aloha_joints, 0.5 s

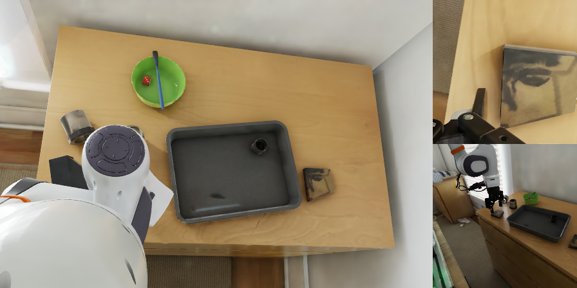R joints 17 16 -12 -150 12 166 68, 425 22 41, -1 0 -100, 96 26 -1, 84. Camera 287 4 850, 32 -20 -93, 4 -97 23
[0.304, 0.281, -0.209, -2.609, 0.206, 2.894, 1.187, 0.96]

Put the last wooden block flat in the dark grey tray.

[0.261, 0.346, -0.159, -2.587, 0.254, 2.942, 1.146, 0.96]
